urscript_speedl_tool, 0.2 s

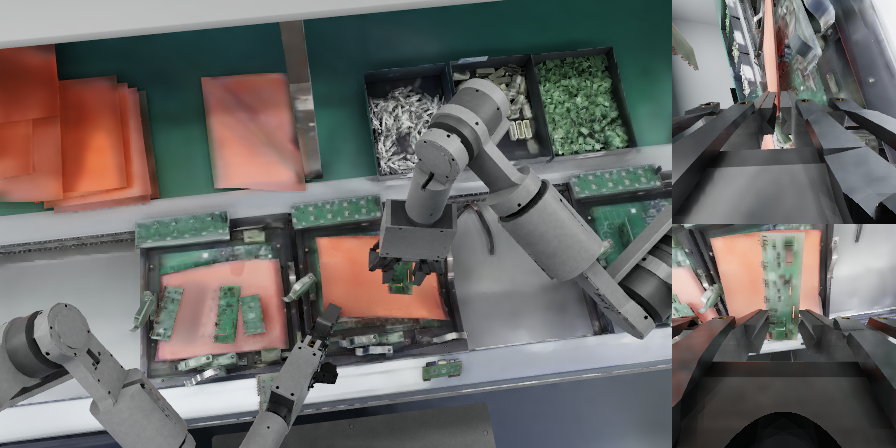R 101 964 343, -3 100 -4, 100 3 -6, 34. L -8 1064 306, 36 46 81, -20 89 -42, 5. Camera 1238, 0 91 41, 100 0 0

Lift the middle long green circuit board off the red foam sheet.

speedl(in_tool([-0.007, 0.007, 0.004, -0.08, -0.06, 0.00]), a=5) # right
rq_move(169) # right
speedl(in_tool([0.001, -0.139, -0.059, 0.41, -0.01, -0.01]), a=5) # left
rq_move(255) # left
